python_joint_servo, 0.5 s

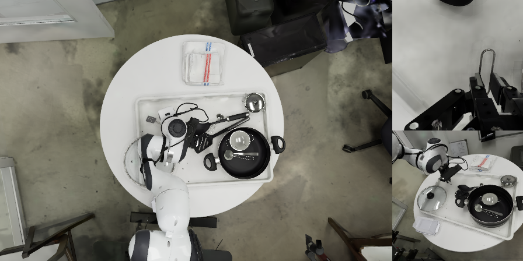R joints -13 70 16 -76 -4 147 -73, 716 25 69, 6 20 -98, -94 33 1, 16. Camera 650 -115 1526, 4 0 -100, 8 -100 0
arm.servo_j([-0.230, 1.220, 0.274, -1.332, -0.078, 2.561, -1.282])
arm.gripper.move(0.016)

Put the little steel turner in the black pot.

arm.servo_j([-0.227, 1.233, 0.273, -1.312, -0.080, 2.560, -1.283])
arm.gripper.move(0.000)
